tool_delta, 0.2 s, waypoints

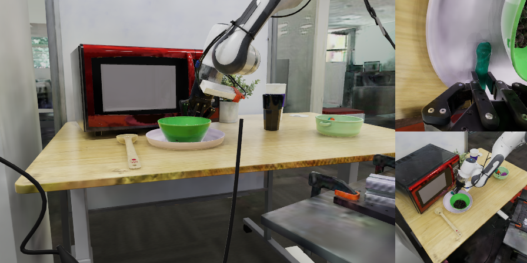R -23 191 1001, -31 94 9, -84 -23 -49, 21. Camera 219, 0 20 98, 100 0 0

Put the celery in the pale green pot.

R499500497500500500479
